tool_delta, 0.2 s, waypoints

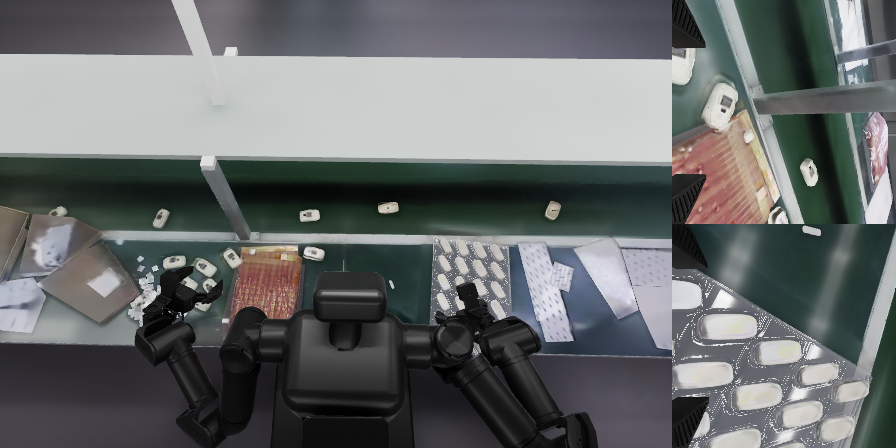R 379 1301 348, -13 88 47, 95 -3 32, 108. L -432 1234 447, 33 58 75, 91 2 -41, 108. Camera 1363, -1 89 45, 100 1 0

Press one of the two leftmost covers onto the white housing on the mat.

R473470499503489499500
